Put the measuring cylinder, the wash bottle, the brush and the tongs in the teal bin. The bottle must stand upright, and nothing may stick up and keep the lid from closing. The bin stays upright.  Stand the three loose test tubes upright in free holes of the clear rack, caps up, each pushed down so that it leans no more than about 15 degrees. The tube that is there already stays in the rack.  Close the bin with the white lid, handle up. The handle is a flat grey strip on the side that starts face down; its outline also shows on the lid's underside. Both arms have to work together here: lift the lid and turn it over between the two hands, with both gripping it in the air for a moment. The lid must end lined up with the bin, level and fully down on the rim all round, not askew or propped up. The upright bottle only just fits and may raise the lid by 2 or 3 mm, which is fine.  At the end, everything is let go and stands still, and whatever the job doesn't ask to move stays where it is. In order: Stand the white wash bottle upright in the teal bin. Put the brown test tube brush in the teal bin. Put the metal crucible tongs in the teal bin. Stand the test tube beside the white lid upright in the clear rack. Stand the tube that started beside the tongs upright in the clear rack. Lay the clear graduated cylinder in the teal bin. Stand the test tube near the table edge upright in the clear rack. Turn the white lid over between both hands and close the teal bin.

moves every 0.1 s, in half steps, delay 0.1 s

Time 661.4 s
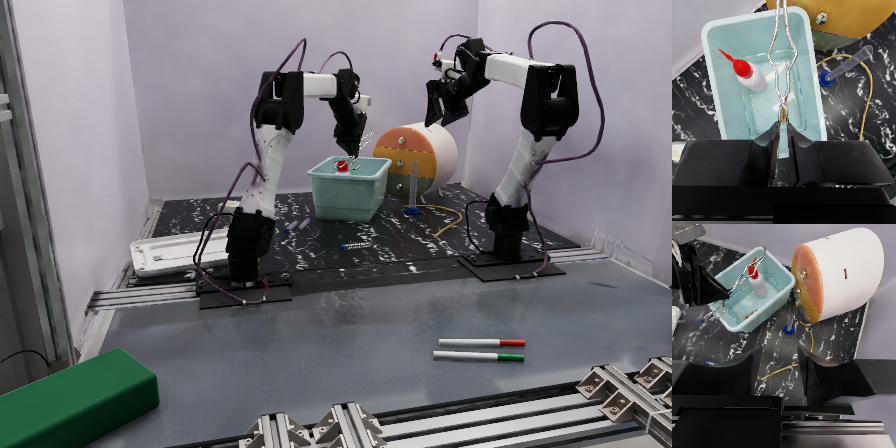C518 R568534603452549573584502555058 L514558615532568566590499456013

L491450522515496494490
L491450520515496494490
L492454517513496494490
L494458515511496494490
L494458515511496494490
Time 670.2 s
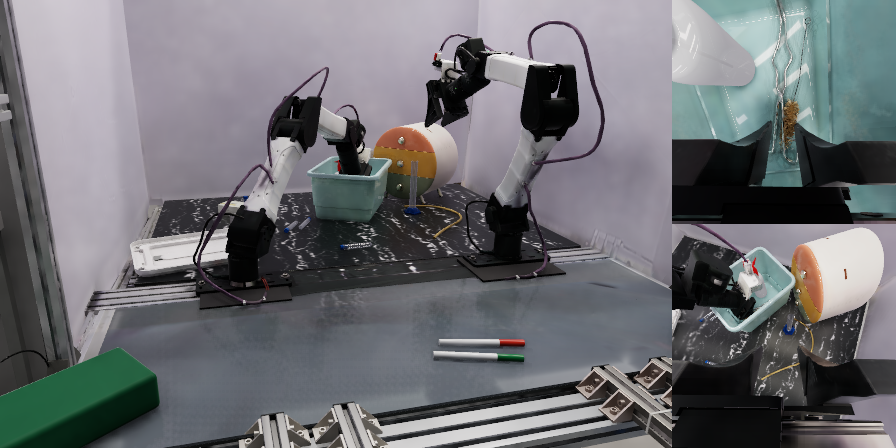C518 R568534603452549573584502555058 L514588620526579556591500459035

L501336494528500486500
L498350488525502488500
L491352479525500488500
L484334474527500488500
L487360480523500489500
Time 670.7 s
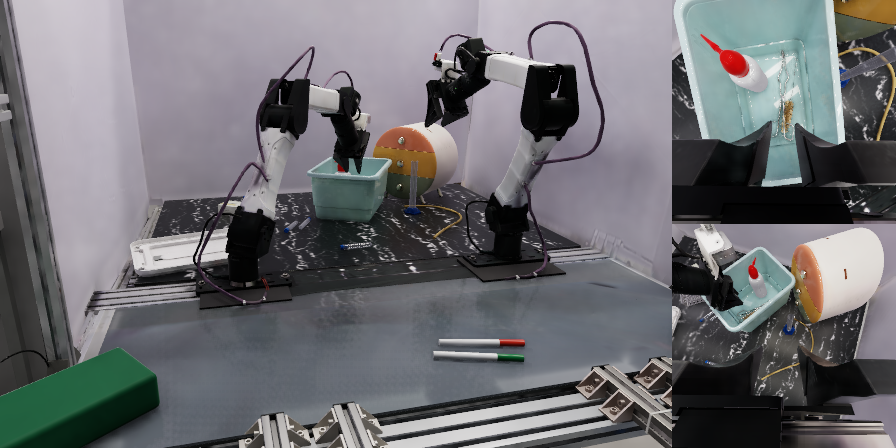C518 R568534603452549573584502555058 L513563618531568566591499459035

L465400471519498491500
L444446464513496494500
L423476455508494497500
L441474470510496497500
L454468474515500494500
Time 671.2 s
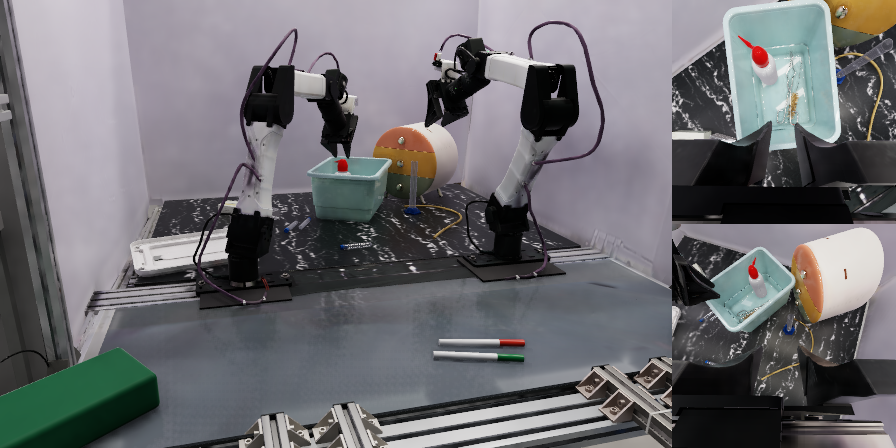C518 R568534603452549573584502555058 L500558610527567569593499464035

L460476471517502493500
L451496457516502496500
L459488470516502496500
L462484473518502495500
L464486473520504495500
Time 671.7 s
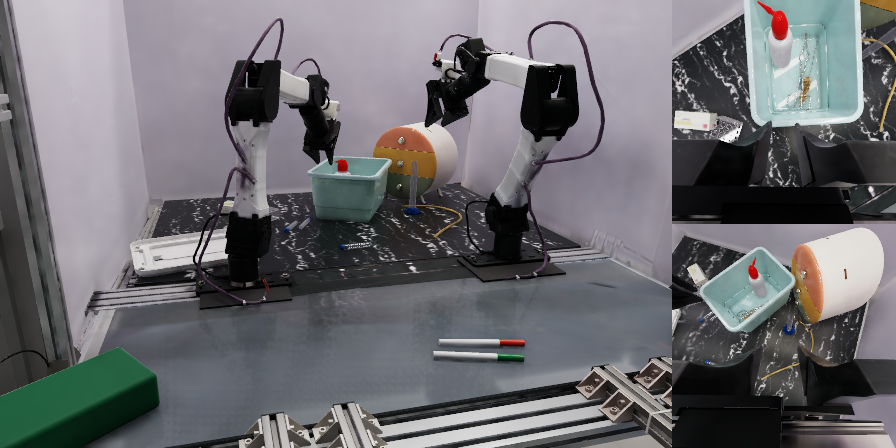C518 R568534603452549573584502555058 L490561601525565571594499467035

L454504460516504496500
L463498469514504496500
L468496472516504496500
L470500472518504497500
L462518459516504498500
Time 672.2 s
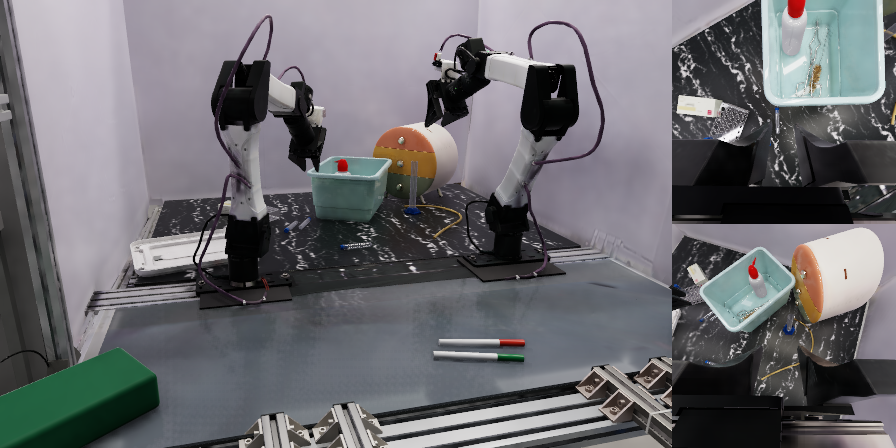C518 R568534603452549573584502555058 L481566593524564573595499469035

L467508470514504498500
L472508474516506498500
L474512475516506498500
L468530462514506498500
L476520471512506498500
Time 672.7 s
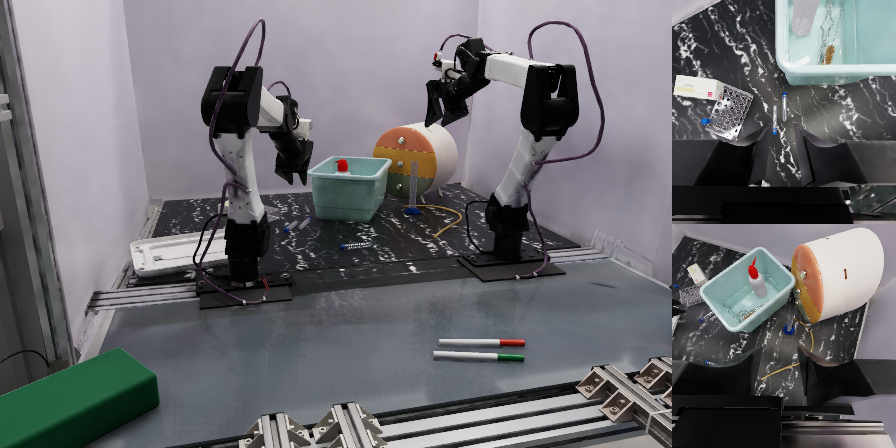C518 R568534603452549573584502555058 L472575583522564574596499472035

L478520477514506498500
L484520484516508498500
L481530479514508498500
L483524482512508500500
L493506495514508500500
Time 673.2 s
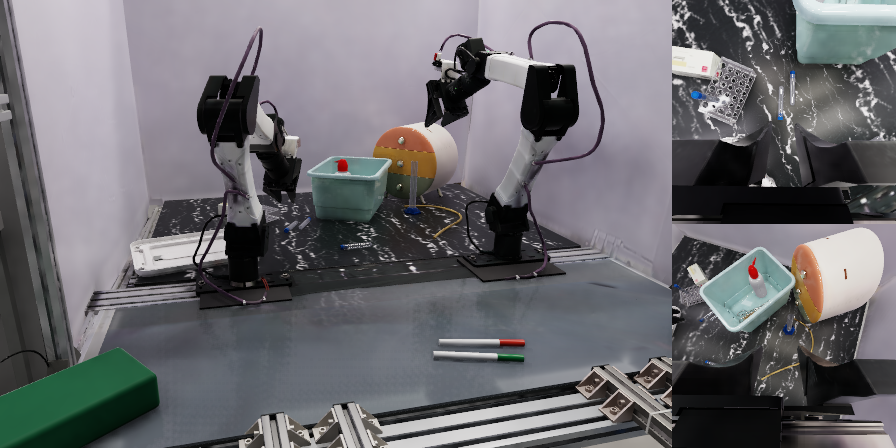C518 R568534603452549573584502555058 L465585574522563574596498474035

L501502506514508500500
L506504511514508500500
L504508514512508498500
L504508514510508499500
L504508514510508499500
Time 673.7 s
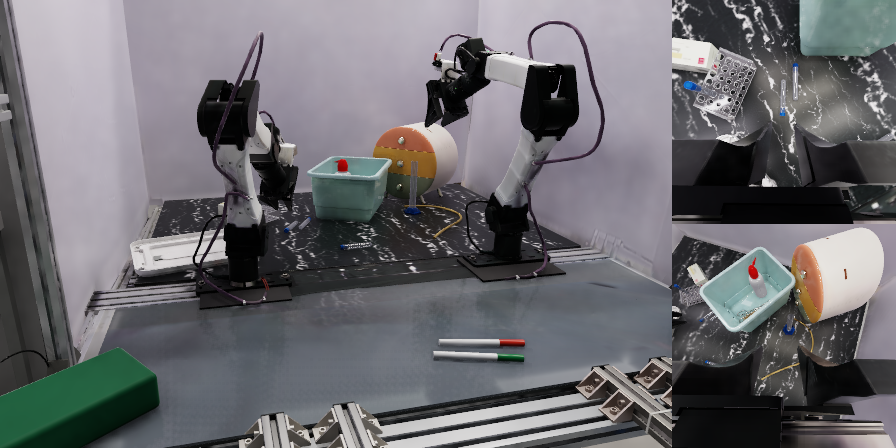C518 R568534603452549573584502555058 L464588574522561576596499473035

L506510513508508501500
L506514511506508501500
L506512511506506501500
L506506511506506499500
L505502509506506499500
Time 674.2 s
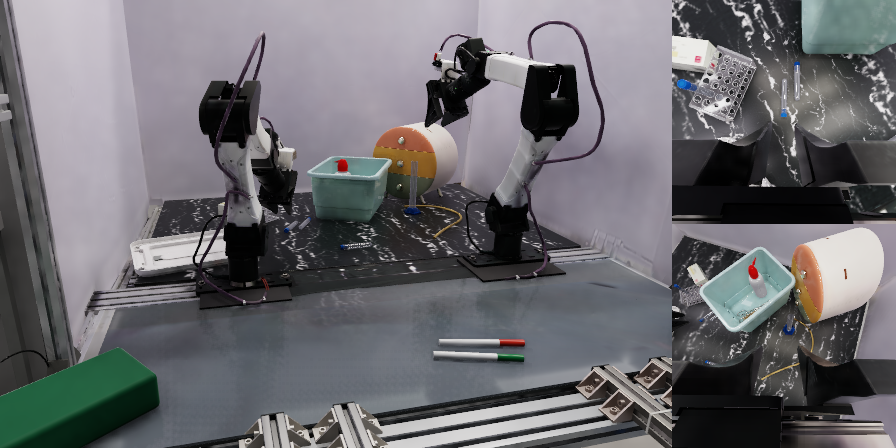C518 R568534603452549573584502555058 L464591574522560576596499473035

L506496511506506499500
L507496509506506499500
L507498509504506499500
L507500507504506501500
L507500507504506499500
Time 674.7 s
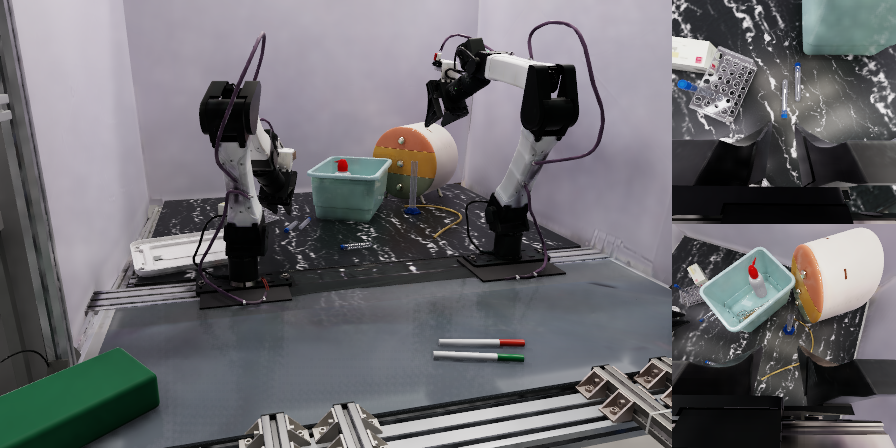C518 R568534603452549573584502555058 L464590575522559577596499473035

L507498507504506499500
L507500507504506499500
L507500507504506499500
L507498507504506499500
L507500507504506499500
L507500507504506499500
L507500507504506499500
L507500505502506500500
L507500505502506500500
L507500505502506502500
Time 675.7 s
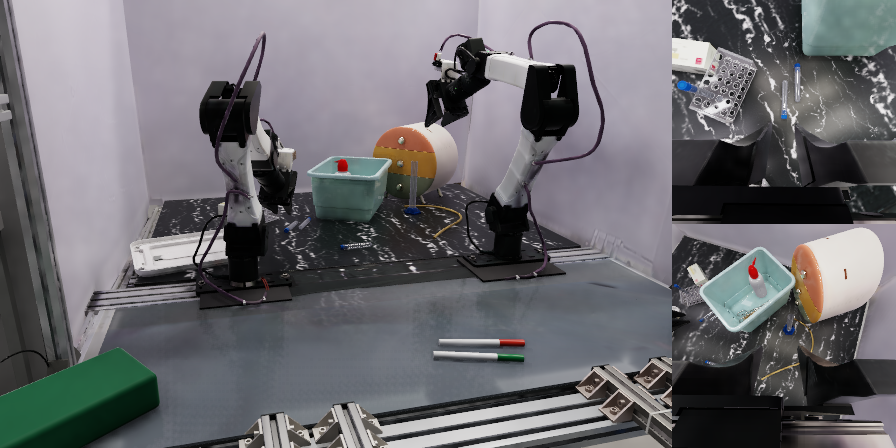C518 R568534603452549573584502555058 L464591575523559577596499472035

L505498505502506502500
L505498505502506502500
L505498505
L505496505
L505496505
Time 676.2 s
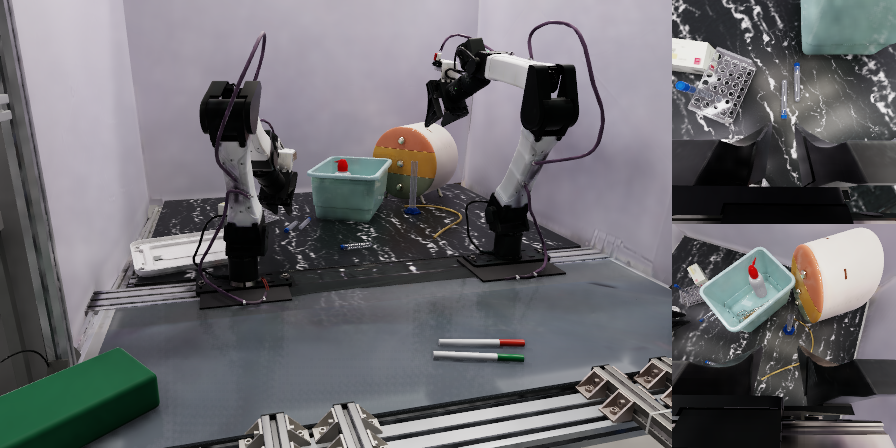C518 R568534603452549573584502555058 L464591575523559577596499471035

L505496505
L505496505
L503496506
L506518515
L507536523
L507538523
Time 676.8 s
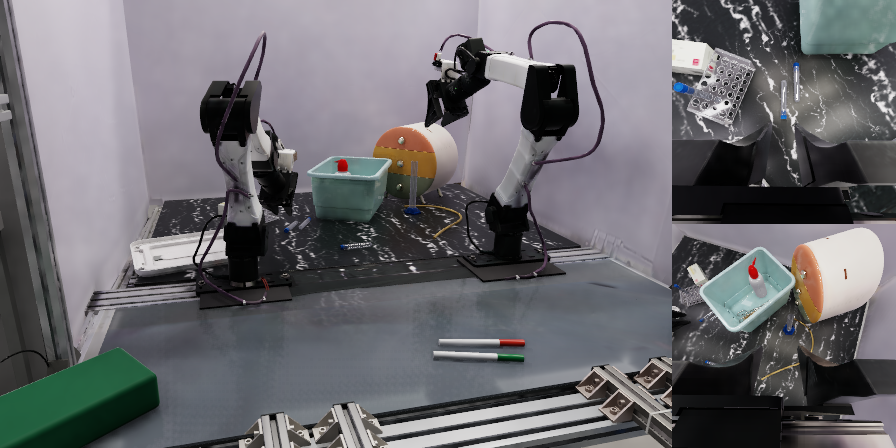C518 R568534603452549573584502555058 L465593576524560577596499471035

L509538521
L510520525510502499500
L510518529512502498500
L510518525508500499500
L509512521508500501500
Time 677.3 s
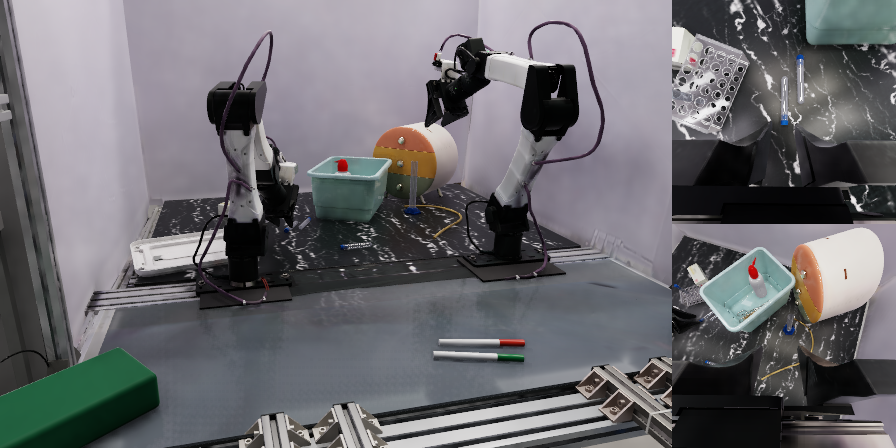C518 R568534603452549573584502555058 L465602578524561575596499471035

L507506519508500501500
L507506517508500501500
L506510515
L508514513
L508510511
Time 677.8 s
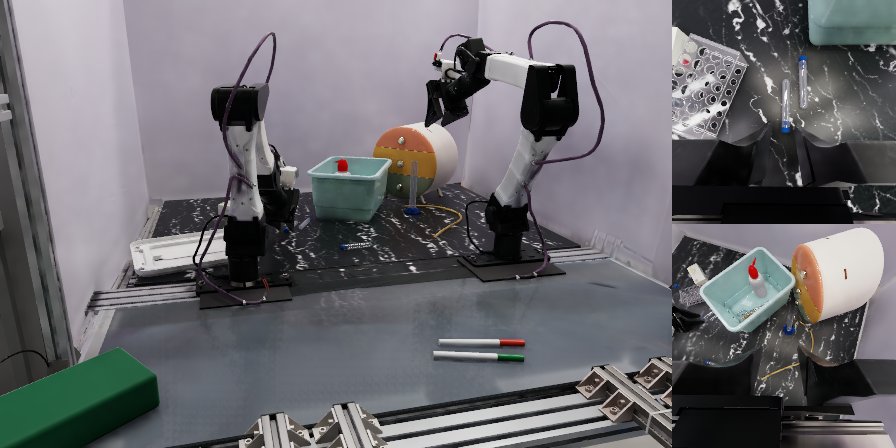C518 R568534603452549573584502555058 L465605580524560577596499471035

L507504507
L505500505
L505500503
L504500501
L504500501
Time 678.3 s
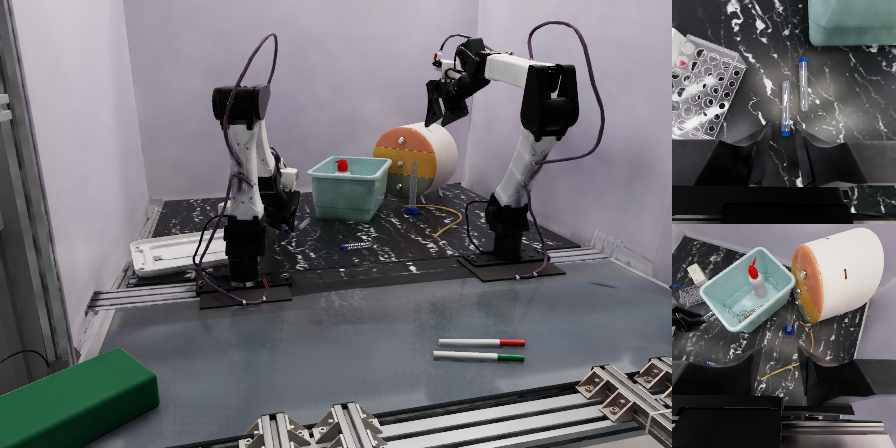C518 R568534603452549573584502555058 L466605581524558577596499470035

L504500501
L504500501
L504500501
L504500501
hold
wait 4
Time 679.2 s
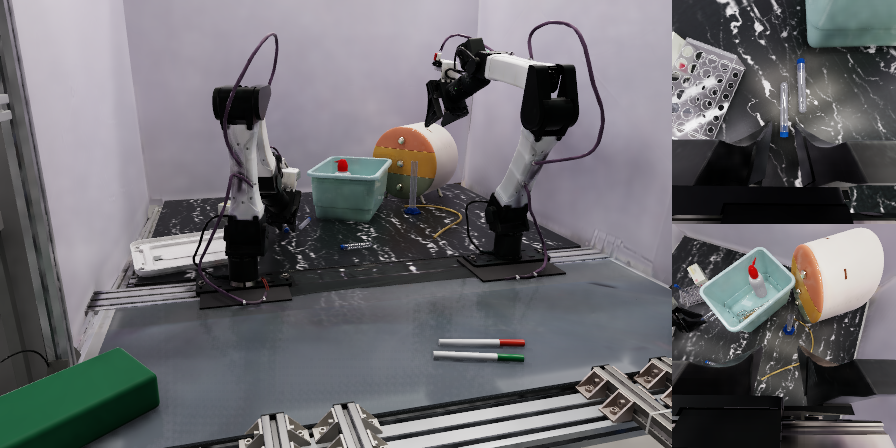C518 R568534603452549573584502555058 L466605581524558578596500470035

hold
hold
L500500500500500498464
L500500500500500498464
L500500500500500500476
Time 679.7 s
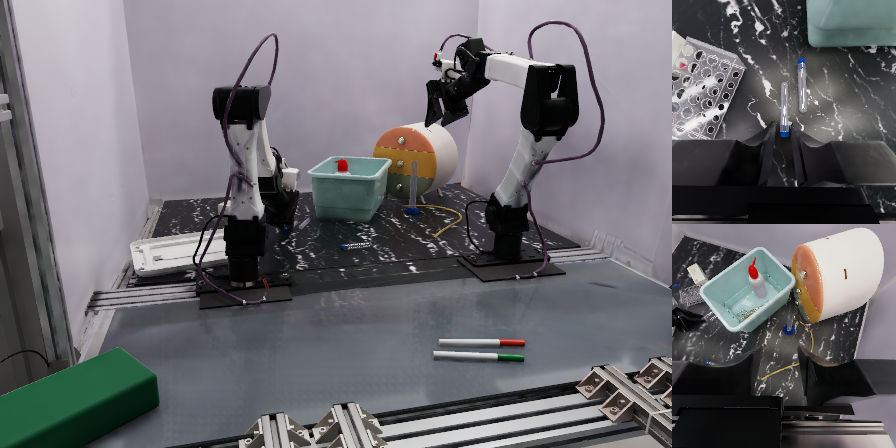C518 R568534603452549573584502555058 L466605581524558578596500471011

L500500500500500500490
L500500500500500500490
L500500500500500500490
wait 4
L500470502
L500440502
L497408505495502509490
L494380511492506517490
L486388512486510530490
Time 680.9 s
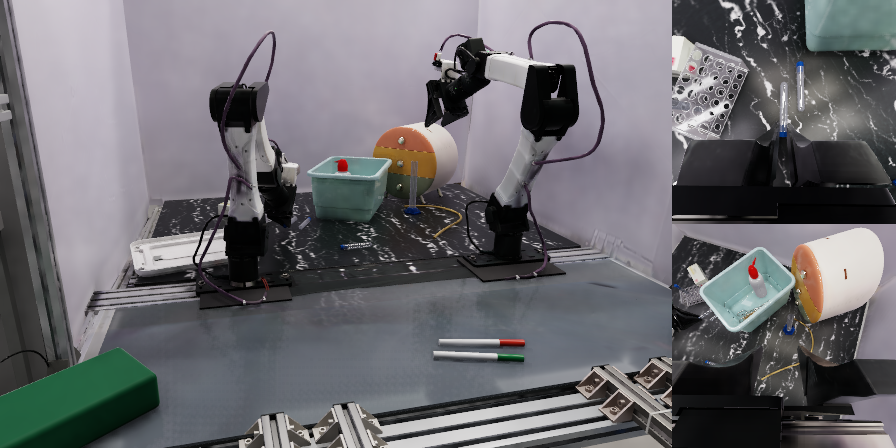C518 R568534603452549573584502555058 L466595583523558578596501471011

L477422495476514542490
L471458478465516550490
L467470470459516554490
L466470475460518556490
L464470477462520558490
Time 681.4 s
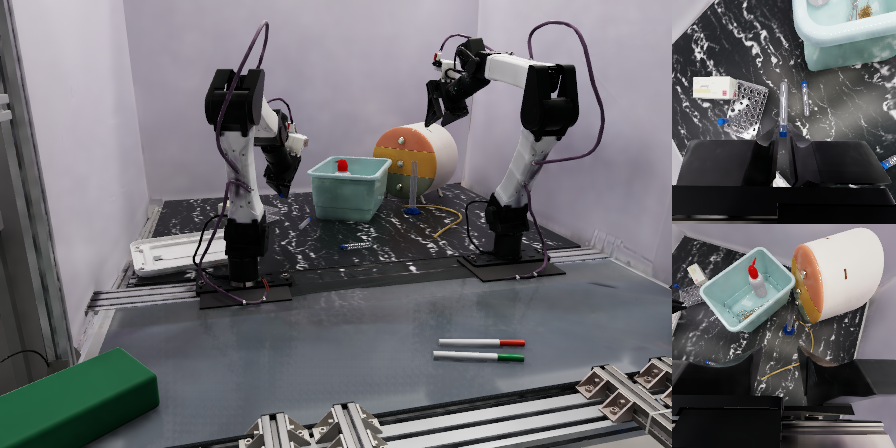C518 R568534603452549573584502555058 L464580586514570570590520462011

L462474475462522556490
L460474473462524556490
L460476475461526554490
L460476477461528552490
L460480477461528550490
